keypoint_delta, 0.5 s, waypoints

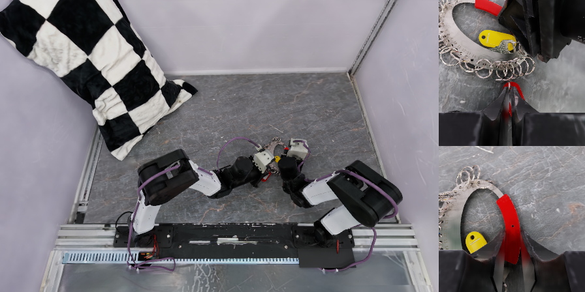R 240 936 456, 18 39 90, 98 0 -19, 18. L 147 932 399, 80 39 46, 52 -7 -85, 1. Camera 956, -3 88 48, 100 3 0

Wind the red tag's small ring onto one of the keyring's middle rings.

R497502499501510493466511503 L495496516484492535485490525
